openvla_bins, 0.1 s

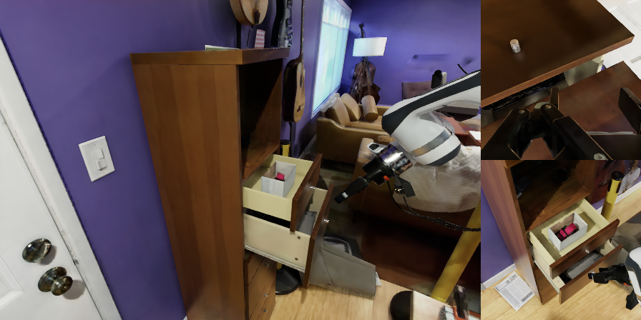R 317 126 745, -69 65 31, -46 -7 -89, 64. Camera 385, -3 -90 -44

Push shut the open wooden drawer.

125 138 134 128 128 131 186
